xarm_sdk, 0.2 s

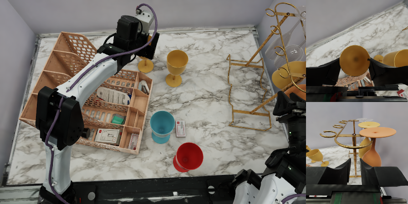R 252 -425 262, 98 -19 9, -19 -98 -4, 28. L 557 4 153, 76 -41 -51, -48 -88 -1, 84. Camera 17 -9 797, 40 -1 -92, -5 -100 -1
right.set_servo_cartesian([251.7, -425.1, 262.3, -25.4, -84.5, -165.8])
right.set_gripper_position(277)
left.set_servo_cartesian([557.2, 3.9, 153.2, -179.3, -59.3, -29.3])
left.set_gripper_position(815)

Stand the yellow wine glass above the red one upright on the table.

right.set_servo_cartesian([262.9, -426.2, 269.7, -26.0, -84.6, -163.5])
right.set_gripper_position(278)
left.set_servo_cartesian([557.3, 4.1, 147.6, -179.3, -59.2, -29.4])
left.set_gripper_position(420)
